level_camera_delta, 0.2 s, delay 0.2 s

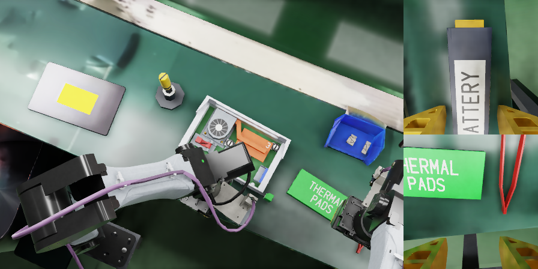R 293 961 49, 0 100 0, 87 0 -49, 39. L 25 1049 119, 18 98 -11, -53 0 -85, 39. Camera 1064, 0 97 24, 100 0 0

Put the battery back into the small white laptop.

R500500500500500500501 L499501500500500500481
